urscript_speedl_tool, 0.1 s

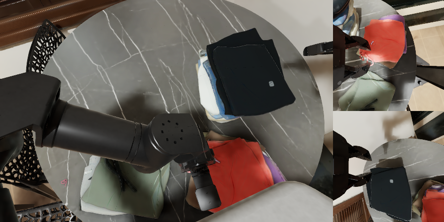R 450 534 442, -14 87 47, -99 -8 -15, 45. L 100 698 128, 18 98 0, -96 17 -24, 46. Camera 844, 0 91 42, 100 0 0

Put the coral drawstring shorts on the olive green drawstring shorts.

speedl(in_tool([0.000, 0.000, 0.000, 0.00, 0.00, 0.00]), a=5) # right
rq_move(128) # right
speedl(in_tool([0.016, -0.002, 0.032, -0.15, 0.06, 0.66]), a=5) # left
rq_move(128) # left
